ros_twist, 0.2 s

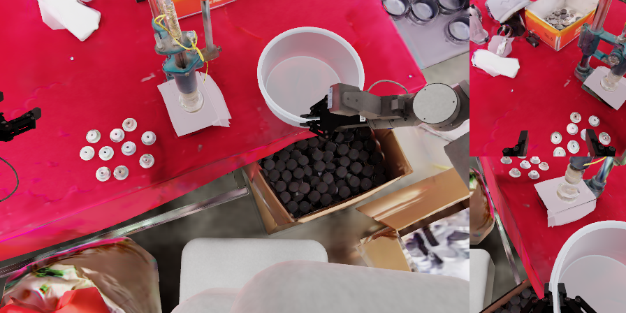R 415 -77 108, 14 76 -64, 99 -5 15, 6. L 365 432 273, 74 -32 -59, -38 -92 2, 68. Camera 107 64 879, 28 1 -96, 2 -100 0

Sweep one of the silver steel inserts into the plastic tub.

right_twist: {linear: {x: -0.061, y: -0.013, z: 0.002}, angular: {x: 0.01, y: -0.04, z: 0.11}}
right_gripper: {position: 0.000}
left_twist: {linear: {x: 0.010, y: -0.007, z: -0.020}, angular: {x: -0.01, y: 0.04, z: 0.05}}
left_gripper: {position: 0.063}
